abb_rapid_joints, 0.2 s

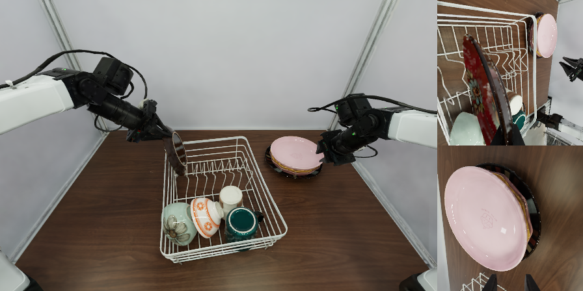R joints 10 92 71 -39 -1 86, 392 -332 144, 49 9 -87, -84 -21 -50, 24. L joints -23 99 96 -53 34 -41, 360 149 254, 22 -70 -68, 3 -69 72, 6. Camera -87 5 582, 77 0 -63, 0 -100 0
T_ROB_R: MoveAbsJ [9.8,91.7,70.8,-39.5,-0.9,85.9], vmax, fine, tool0;
T_ROB_R: g_MoveTo 24.1;
T_ROB_L: MoveAbsJ [-22.9,98.7,95.8,-52.6,34.1,-40.8], vmax, fine, tool0;
T_ROB_L: g_MoveTo 5.6;

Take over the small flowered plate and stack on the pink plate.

T_ROB_R: g_MoveTo 25.0;
T_ROB_L: MoveAbsJ [-24.4,98.9,102.0,-57.6,30.7,-41.8], vmax, fine, tool0;
T_ROB_L: g_MoveTo 0.0;
